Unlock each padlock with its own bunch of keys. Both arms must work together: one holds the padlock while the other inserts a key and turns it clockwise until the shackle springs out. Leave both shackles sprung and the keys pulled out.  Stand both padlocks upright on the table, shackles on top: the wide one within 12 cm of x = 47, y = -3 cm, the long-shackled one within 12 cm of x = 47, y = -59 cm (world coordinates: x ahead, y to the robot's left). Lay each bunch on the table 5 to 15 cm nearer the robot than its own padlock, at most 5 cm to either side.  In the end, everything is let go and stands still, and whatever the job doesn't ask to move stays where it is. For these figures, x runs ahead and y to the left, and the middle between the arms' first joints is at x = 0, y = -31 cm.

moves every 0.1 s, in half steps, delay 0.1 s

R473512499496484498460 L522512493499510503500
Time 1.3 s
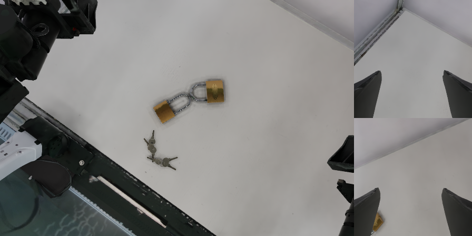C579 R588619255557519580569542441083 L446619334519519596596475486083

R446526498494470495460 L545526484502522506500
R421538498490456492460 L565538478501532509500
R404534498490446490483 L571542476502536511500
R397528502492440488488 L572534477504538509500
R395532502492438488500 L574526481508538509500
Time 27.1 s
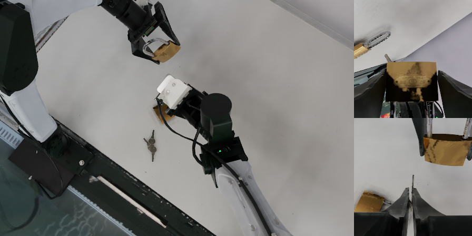C579 R494658302439533572565467569002 L493660325566571474573450548067

R461540556457556515498 L478550564486454546490
R462542555457556515498 L477548562486454546490
R461544553459556514498 L475548563487454548490
R459546550459558514498 L474550561487452548490
R460550547460554513498 L473550560485452549490
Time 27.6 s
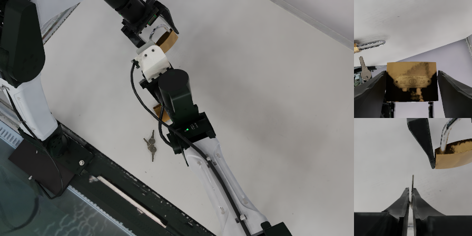C579 R484660311457545578583486554002 L492664333557579478566472570067

R464556544462552512498 L470550559485454549490
R475570541470542509498 L471554556487458545490
R486582539476532507498 L470560552489460544490
R493592536482522502498 L471576539493470536490
R494588538489516502498 L474584532499478530490
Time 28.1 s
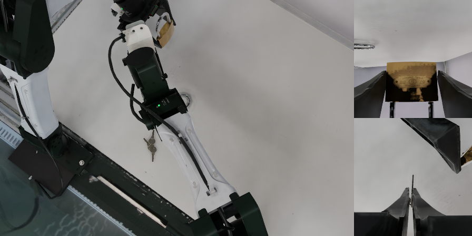C579 R476667319471557577593498537002 L490667339547585478551495586067

R494566533495512503498 L478576527504488524490
R495550535499510503498 L478576525509492520490
R495548532499508503498 L479574522511496519490
R495544535501508502498 L479576519512496518490
R499534530502508503498 L479568519511498517490
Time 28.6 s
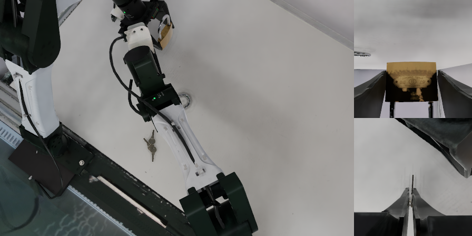C579 R475676322473560575594499534002 L490674341544587476546501589067

R499528530502508503498 L479564519511498517490
R499524530502508503498 L479558519511498517490
R497524534503508505498 L479558519513498515490
R500526529502508503498 L478556517511498517490
R503528522501508502498 L477558516511498517490
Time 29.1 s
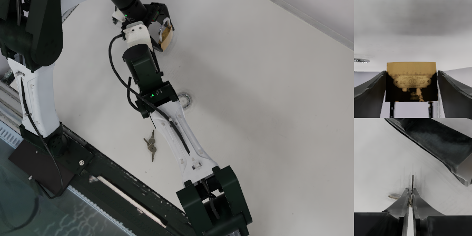C579 R473679325473560576594499534002 L490678341544587477546501589067

R505524518501508502498 L478560517511498517490
R506518520502508503498 L477558516511498517490
R505516518502508503498 L479556515510498518490
R506516520502508503498 L477550516511498517490
R504514517502508503498 L477546516511498517490
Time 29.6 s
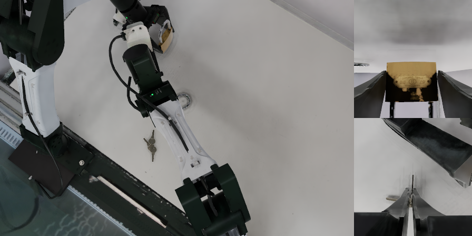C579 R473680325474560576594499534002 L490680341544587477545501589067

R502510513 L479544515511498517490
R501500509 L479544515511498517490
R498490508 L479540515509498516490
R499492506 L483530514506498513490
R499494503 L488518511507498510490
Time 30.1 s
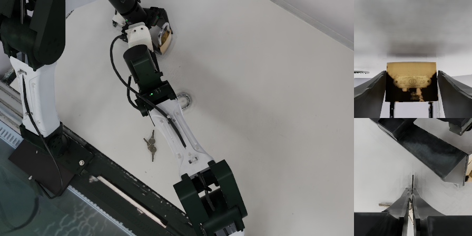C579 R473683327475559576595500531002 L489684342541589479545500589067

R501496502 L493506507505500507490
L493504505503500505490
L494504502503500505490
L494502502
R502500499499498498524 L494502502502500503516
R502500499499498498524 L494502502502500503516
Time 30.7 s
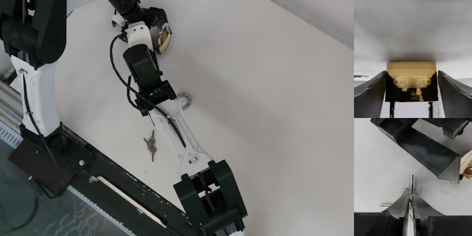C579 R473682327475559577595500531003 L488685342540590480545500590067

R500500500499498498521 L496502501502500503516
L501496497
L504492495
R502506496 L507490495
R503508493 L507490495
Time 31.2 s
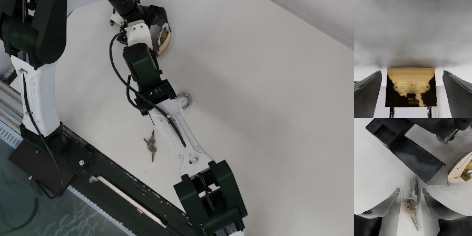C579 R473681328475558578595500531025 L486687343536592482544500590082

R501506494 L508486497
R501504494 L508482497
R501494494 L503472498
R501484494 L500462500
R501472494 L493442505
R499458496 L488426511
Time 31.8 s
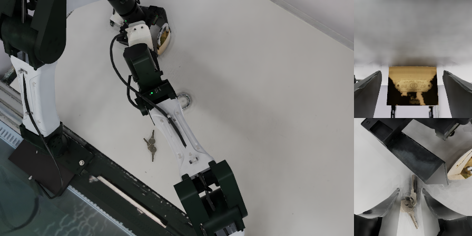C579 R474682327476560576595500531025 L486686343536591481544501590082

R500446493 L482404517
R499434488503500501500 L478392517
R499432488 L481408508
R500424478504502502500 L479408502502508499500
R499418470504504502500 L477410494500512500500
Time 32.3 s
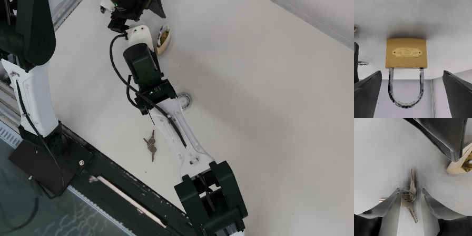C579 R474682325477563574595499531025 L483672347538591484542499591082

R499424467502504503500 L479420495501512502500
R505438448498508501500 L475426493511520505500
R502454428494510502500 L474438486516528509500
R503468406488512501500 L473450482523538513500
R498466397487512502500 L474458484530544516500
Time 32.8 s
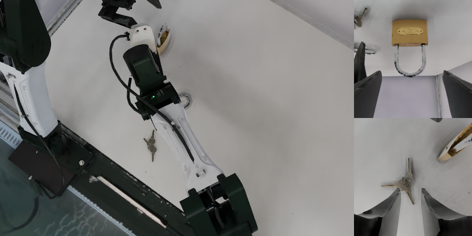C579 R477676319479565573596499528025 L480661347535592484548497588082

R495462397488514501500 L475464481535548520500
R498462397488516501500 L478466481538550520500
R504468396488518501500 L479468483538552520500
R507476393486518500500 L477470484538552520500
R511480393486518500500 L473478485536552521500
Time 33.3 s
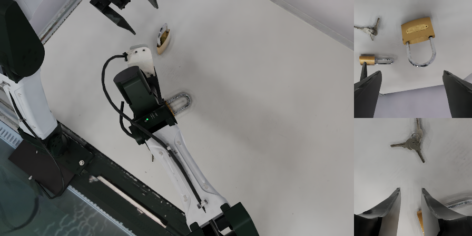C579 R477674302484572568598500522025 L476655345524597495568487572082

R511480393484518499500 L473482485536552524500
R513482392484518499500 L475484485536552524500
R512482390484518499500 L477482491537552523500
R514484389484518499500 L478480496539550522500
R515486388483518497500 L477480499542550522500
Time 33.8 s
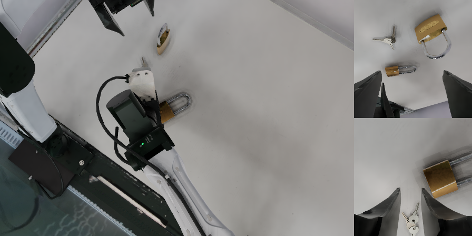C579 R478673284490578561599501514025 L472651340514599507586484549082

R518488388485518496500 L478478500544550521500
R519492390484518494500 L481478504541550521500
R519494414487516495500 L488484511533538516500
R518496424489516495500 L489484515533536516500
R521500432489514495500 L489488512531536517500
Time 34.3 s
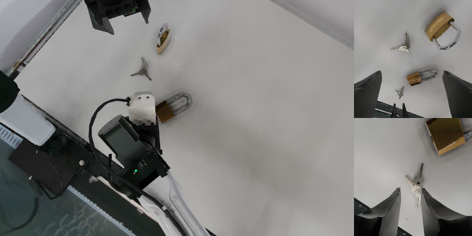C579 R479673269494584554600502508025 L469647337509597523596486523082

R522500434491512494500 L490488510530534516500
R519500439492510496500 L492480510532536515500
R517502447495510496500 L492480513533534513500
R516504453495510496500 L493482512532532515500
R514502461497508495500 L497486514525524512500
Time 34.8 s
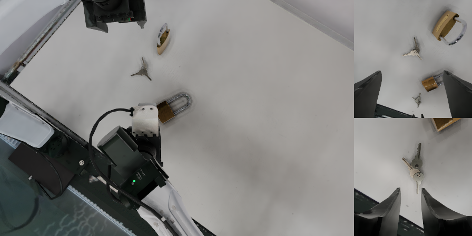C579 R480674261498587550600501503025 L466646335507594533599491504082

R514502471499506496500 L500486517524522510500
R514504478499504496500 L499488520523522509500
R515510483501504494500 L496488515524524510500
R511510488 L497482514524524510500
R512512489 L500482514526522509500
